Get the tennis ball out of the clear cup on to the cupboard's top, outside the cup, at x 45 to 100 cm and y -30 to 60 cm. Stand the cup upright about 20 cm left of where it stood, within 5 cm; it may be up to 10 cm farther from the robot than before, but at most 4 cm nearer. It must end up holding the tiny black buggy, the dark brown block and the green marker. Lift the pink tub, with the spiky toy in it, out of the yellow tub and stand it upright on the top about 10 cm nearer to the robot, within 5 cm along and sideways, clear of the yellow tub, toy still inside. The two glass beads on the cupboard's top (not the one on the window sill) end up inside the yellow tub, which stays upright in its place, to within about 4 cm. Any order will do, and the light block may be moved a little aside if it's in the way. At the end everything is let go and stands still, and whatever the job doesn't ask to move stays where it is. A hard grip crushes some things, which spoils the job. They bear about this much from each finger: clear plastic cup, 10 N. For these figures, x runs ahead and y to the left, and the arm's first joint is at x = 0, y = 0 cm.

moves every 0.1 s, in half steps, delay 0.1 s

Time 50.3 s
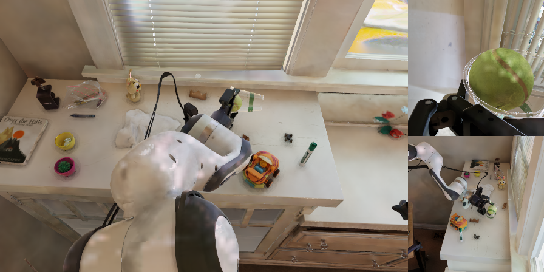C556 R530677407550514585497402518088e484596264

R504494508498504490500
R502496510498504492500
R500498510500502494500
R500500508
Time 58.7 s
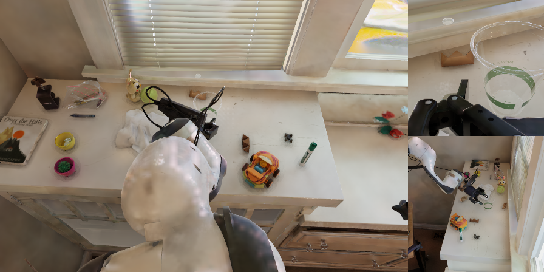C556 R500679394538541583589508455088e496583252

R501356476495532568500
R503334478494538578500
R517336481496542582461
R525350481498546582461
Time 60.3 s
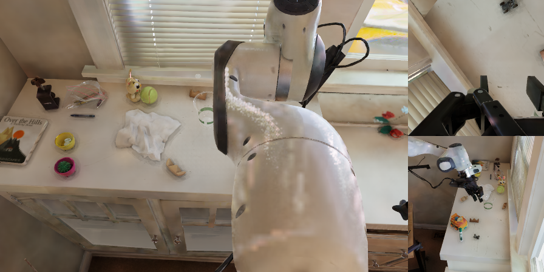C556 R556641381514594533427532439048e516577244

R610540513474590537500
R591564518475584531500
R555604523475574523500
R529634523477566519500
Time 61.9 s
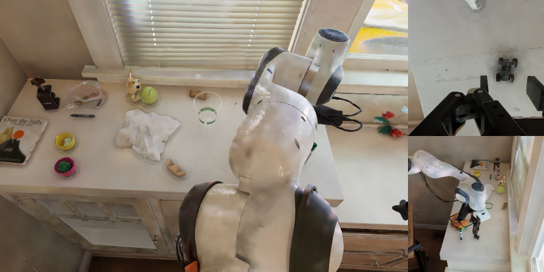C556 R574685380501600499401501516048e518601276

R493502512
R496502506
hold
hold
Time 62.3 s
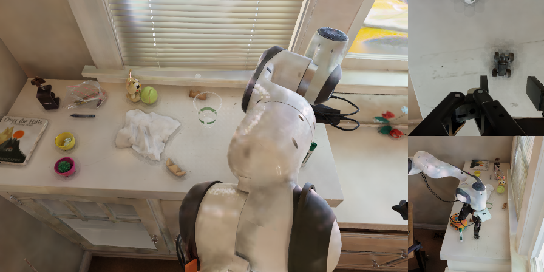C556 R573686382500600500402500517048e518601276

hold
hold
hold
hold
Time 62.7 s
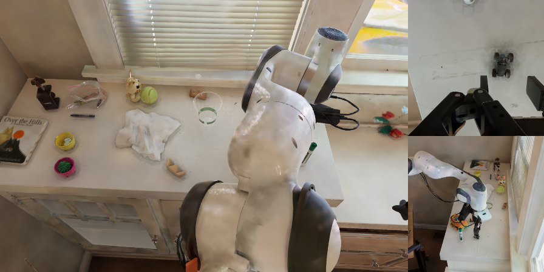C556 R573686381500600499402500518048e518602276

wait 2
R498516492500508500500
R497530486500516500500
R497548484500518500500
R497560486502516500500
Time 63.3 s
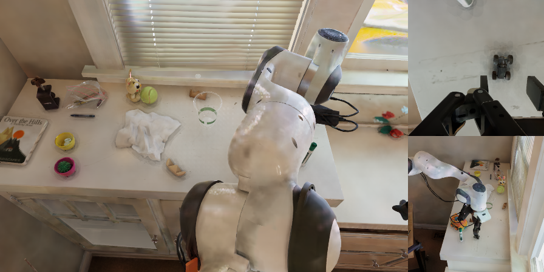C556 R573688380499600498403499523048e518602277

R496560494504510498500
R496556498504506496500
R496538500504502496500
R496522502
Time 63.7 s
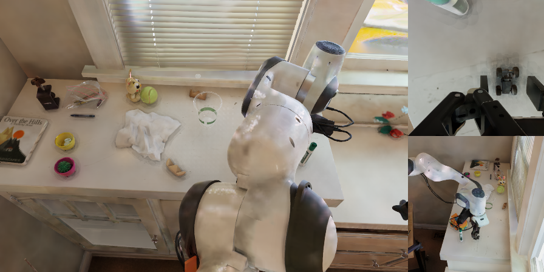C556 R573695379498600497404499527048e518603277

R496510502
R498506502
R498506502506500498460
R498506502506500498460
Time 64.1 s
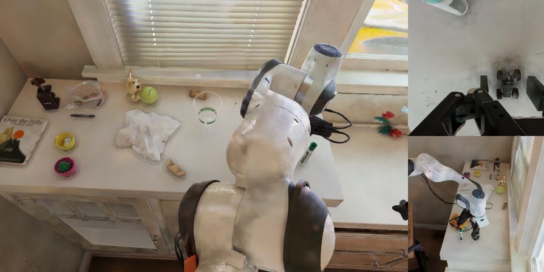C556 R573696379499600498404500527046e517603278

R496504500504500498460
R494502496502500500464
R486480497502500500474
R480462499500500500475
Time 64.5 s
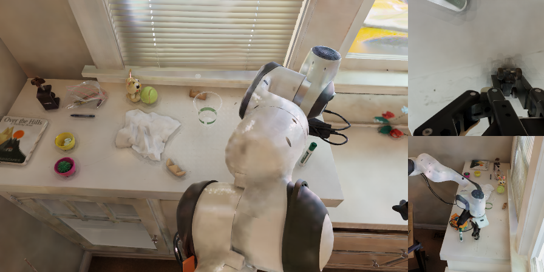C556 R573697380500600500404500527024e516602277

R470428503500500500476
R462400504498500500476
R448372504
R442350503494500498490
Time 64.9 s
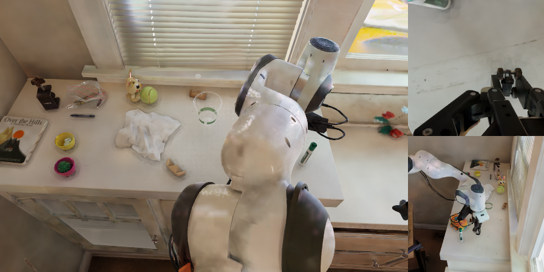C556 R566686382498600503404497527024e515599274

R421358510492500496490
R403374515492500496490
R381416522490500494490
R364452530490500492490
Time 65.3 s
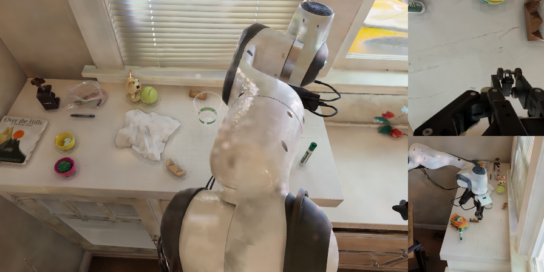C556 R551667386496600504404495527024e511595271

R356482533490500492490
R354496537490502492490
R360500537490502492490
R366502540490502490490
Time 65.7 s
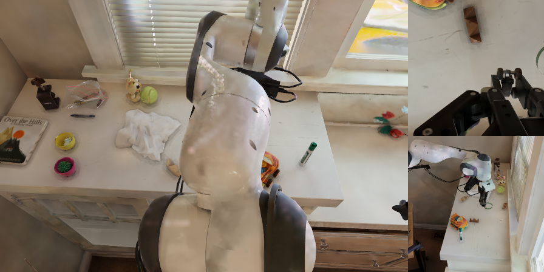C556 R525664391495600503404494527024e505596271

R386502539492500490490
R404504538492500490490
R437508529492500490490
R461510522494502490490
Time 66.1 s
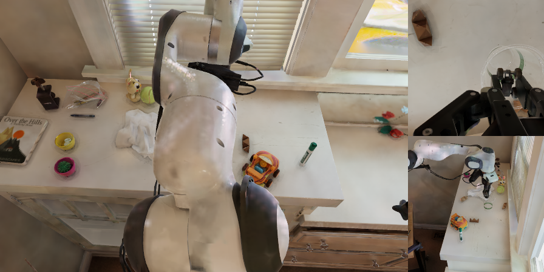C556 R505664396496600502404495527024e500600274

R487510515494502492490
R502506508494502492490
R510502504494500494490
R512500503494500494490
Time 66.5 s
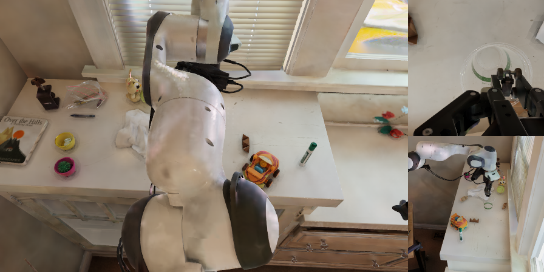C556 R502666397497600502404496527024e499603276

R512500501494500494490
R514500501494500494490
R512498505496500494490
R510492508498500494490
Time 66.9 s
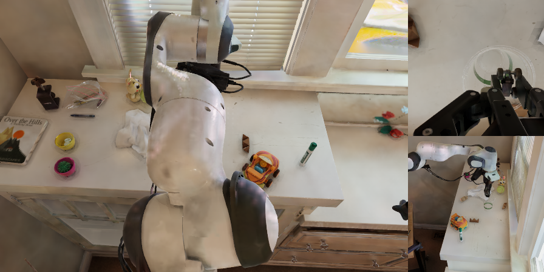C556 R503667396498600499404498528024e499604277

R502486510
R498484508
R496488506
R496494502
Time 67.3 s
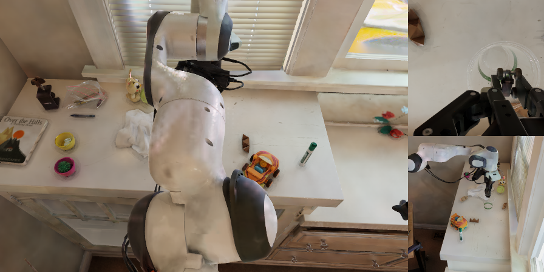C556 R504666398500600499404500528024e500606279

hold
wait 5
R500520498
R502538496
R502560498
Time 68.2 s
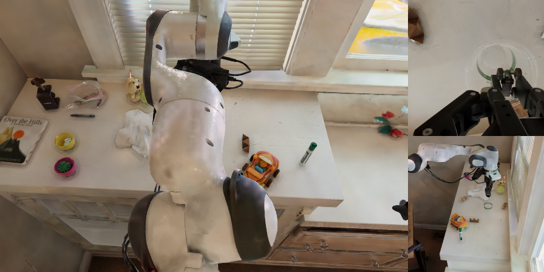C556 R504667397500600498404500528024e499606279

R504574500
R502572502
R500564500
R498540500504496500490
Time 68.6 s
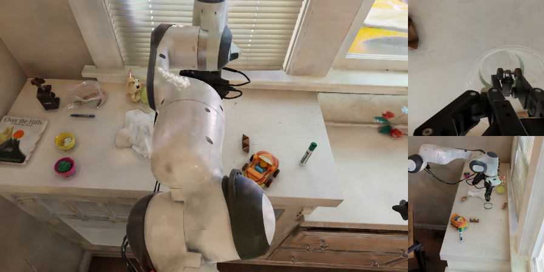C556 R504677397500600497404501529024e499607279

R498520500504496500490
R498506502506496500490
R500500502506496500490
R500500502506494500514
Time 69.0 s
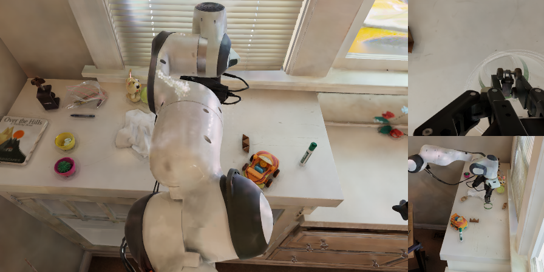C556 R504680397500600498404501529024e498607279

R498500500504494500508
R498476496504496500508
R500450494
R502420494
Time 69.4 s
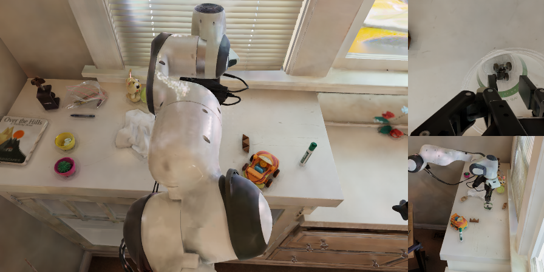C556 R504679398500600500404500528031e498606278

R504400494
R519416483496496500512
R533438476496494500512
R568468455496488500509
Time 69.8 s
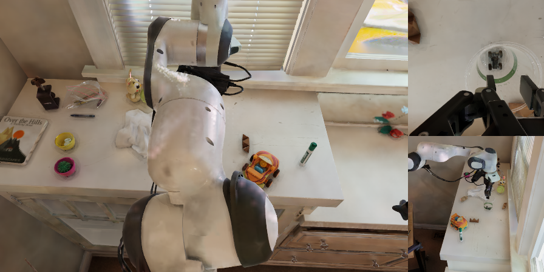C556 R505666397499600502404499527043e500602276

R595488434494482500500
R622502410494478500500
R639506394498474502500
R623532398500474504500
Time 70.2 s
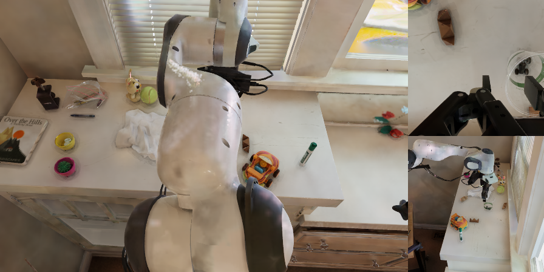C556 R522665389503600500402503518044e503596270

R601556405500476506500
R561588429500482506500
R532610451500486504500
R513600473500490502500
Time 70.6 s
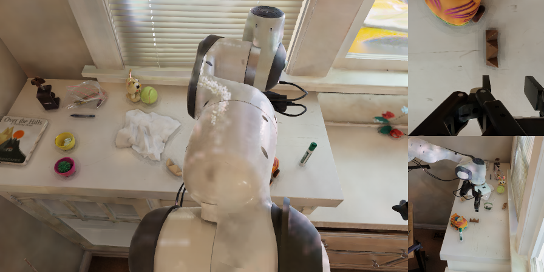C556 R536676377501600499400501508044e507589263

R505582484502494502500
R502544496
R502518502
R502502506
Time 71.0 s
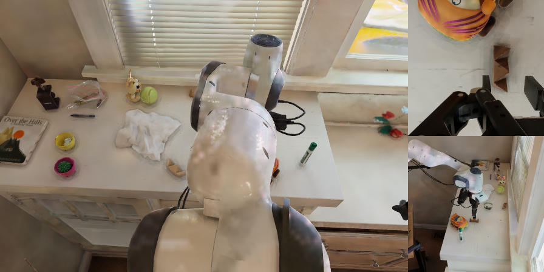C556 R536686374501600499400501505044e506588263

R502496508
R502496508
R502496508
R500496506
R500498506
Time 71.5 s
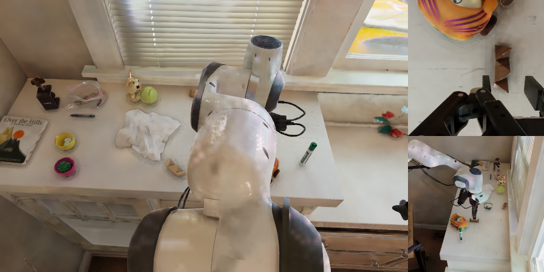C556 R536686375501600499400501505044e507588263

R500498504
R498498504
R498498504
R498498504
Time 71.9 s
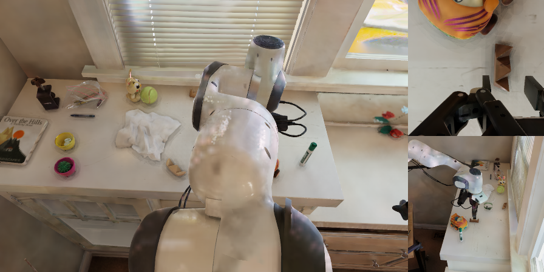C556 R536686375500600500400500505044e507588263

hold
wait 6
R500518494
R499534486
R499552484
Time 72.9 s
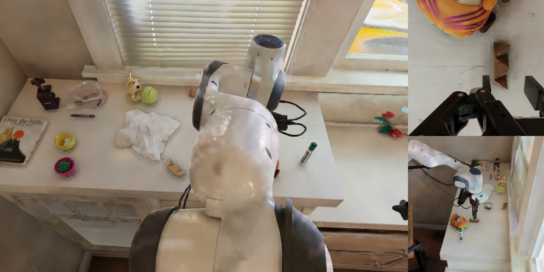C556 R536686375499600500400499505044e507588263

R501564486
R500564490
R502558494
R502540496
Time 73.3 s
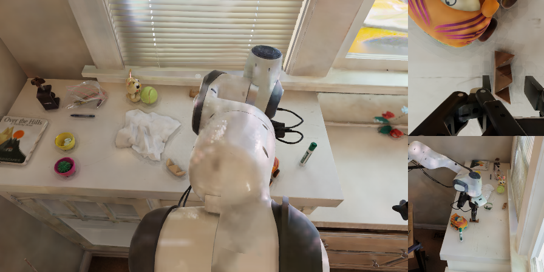C556 R536694374499600499400499505044e506589264

R502524496
R502512498
R502508498
R502506498500498500460
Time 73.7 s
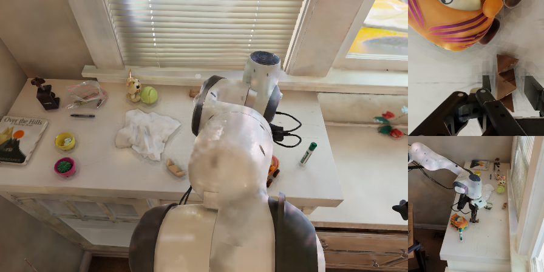C556 R536696374500600499400500505044e506590265

R500506496500498500460
R500506496500500500460
R500506498500500500469
R496486500500500498479
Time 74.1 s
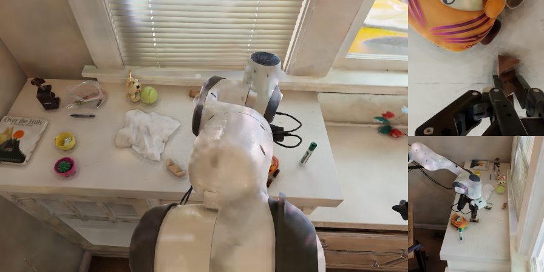C556 R536696374499600499400500505020e506590265

R494468502500500500480
R488432507500500498480
R481398511500500498480
R473358511
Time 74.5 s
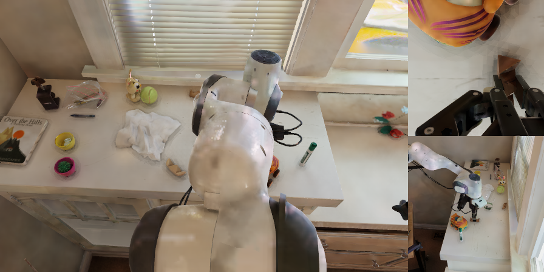C556 R535692376499600501400499504020e507589264

R472332509
R463332516494504496490
R455344526492506494490
R432386545492506492490
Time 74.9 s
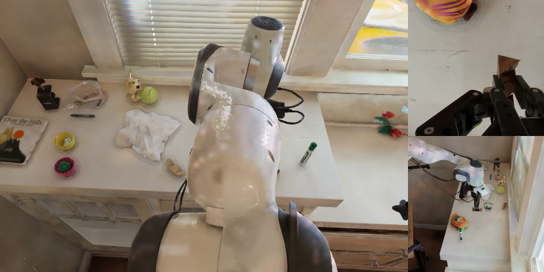C556 R528669380496600503400495502020e507587262

R413424564492506490490
R402466577492506490490
R398496587490506490490
R414518578490508490490
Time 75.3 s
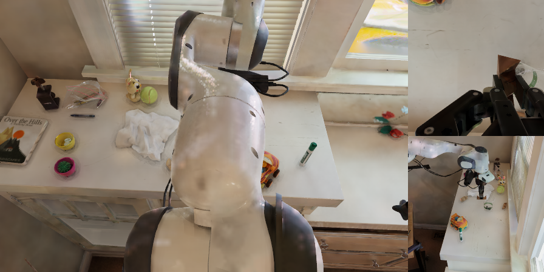C556 R514659388496600503400496502020e504592267

R435528567492508492490
R462532548494508492490
R479528531494508494490
R491512516494508496490
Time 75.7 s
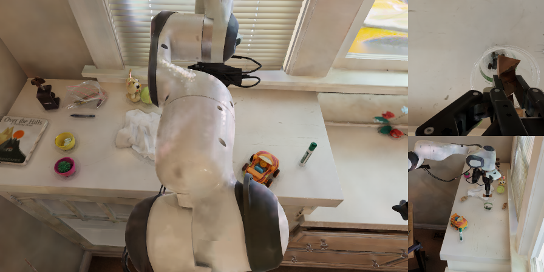C556 R505666397499600502400499502020e501601275

R498498506496508498490
R500488500496508498490
R498484496496508498490
R496486496496506498490
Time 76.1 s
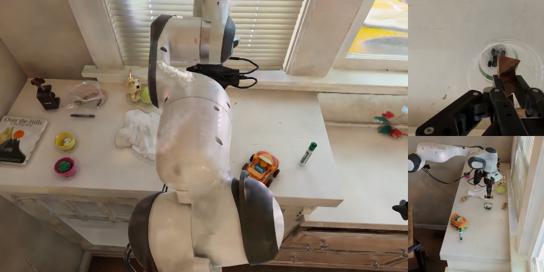C556 R505667398499600502400499502020e501604277

R496488494494506498490
R496490496496506498490
R500494500
hold
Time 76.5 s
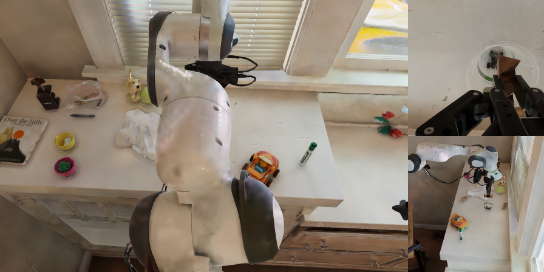C556 R504665397499600500400499505020e501605278

hold
hold
hold
hold
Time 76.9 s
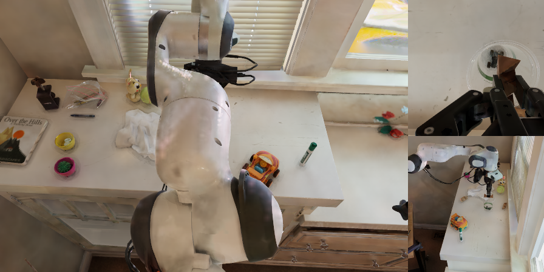C556 R504666398500600499400500505020e501606279

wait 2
R500518498
R500538498
R500560498
R500576500
R498576502
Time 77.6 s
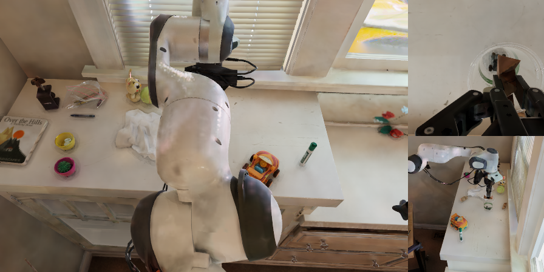C556 R505671397500600498400500506020e501606279

R496568500
R494544500
R494524500
R494510500
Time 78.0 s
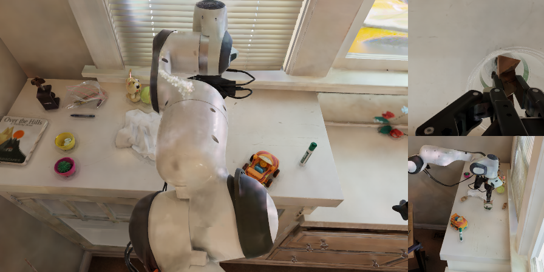C556 R505679398500600497400500507020e500607279

R496504500504496500490
R496504500504496500514
R496504500504496500508
R496482498504496500508
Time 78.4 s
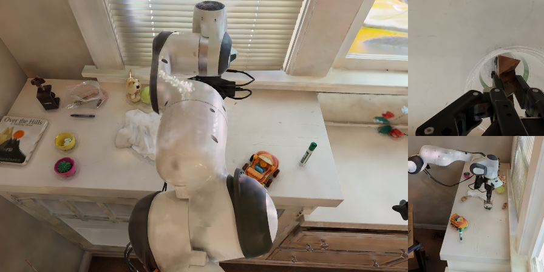C556 R504679398500600499400500506027e500607279

R498458494
R500424492
R504402490
R525418477498498500520
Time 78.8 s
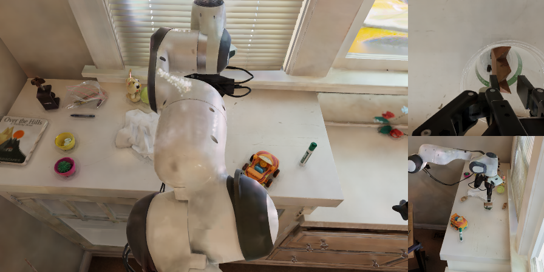C556 R503672399499600501400499505028e500605278

R547444470498498498520
R584470452498496498516
R611486433496494498507
R638486414500492498500
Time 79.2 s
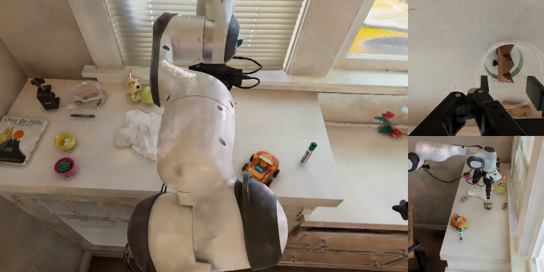C556 R511665396500600502400500505047e503599274

R653482403502492500500
R659480391504492500500
R658480385504490502500
R654480385506490502500
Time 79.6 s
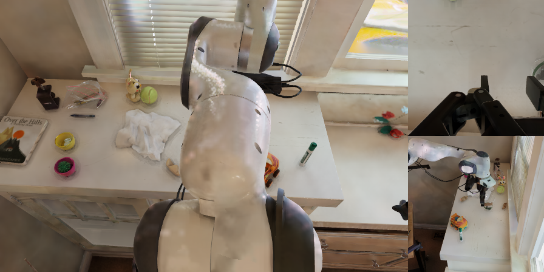C556 R536662384501600504400501503047e509590264

R651482387506490502500
R649482391506490502500
R649484393506490502500
R641486403506490500500
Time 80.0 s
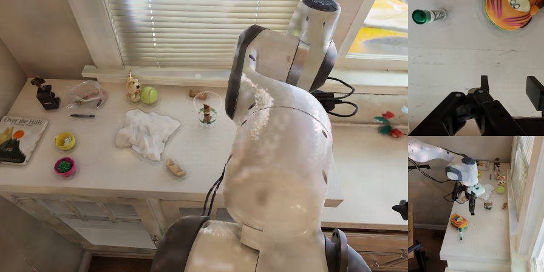C556 R560659370500600507400500500047e516582254

R630490412506490498500
R599502431504492498500
R575512447504492498500
R542526468502494498500
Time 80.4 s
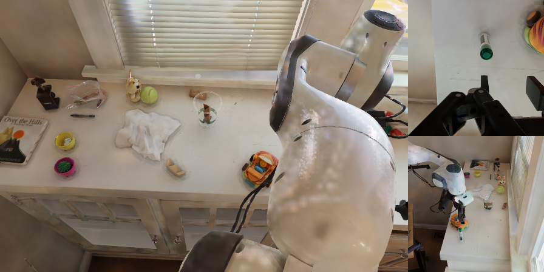C556 R578658358499600510400499498047e520579248

R521536483500494498500
R508528492
R506518496
R506506500
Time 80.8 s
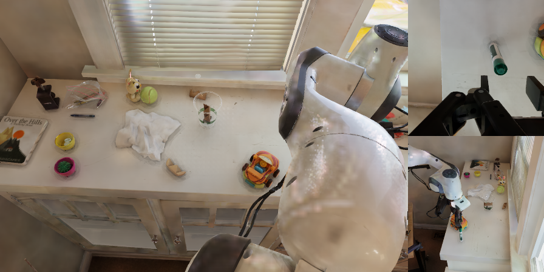C556 R580663356499600510400499497047e521579247

R506502502
R506500502
R506500502
R504500502
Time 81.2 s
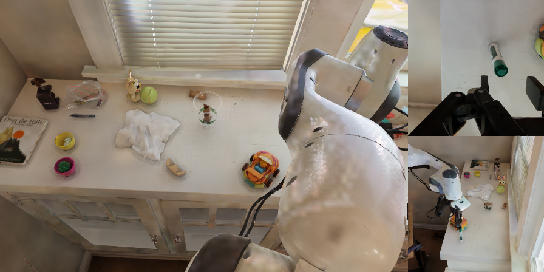C556 R580663356499600510400499496047e521579247

R504502500
R504502500
R504502500
R504502500
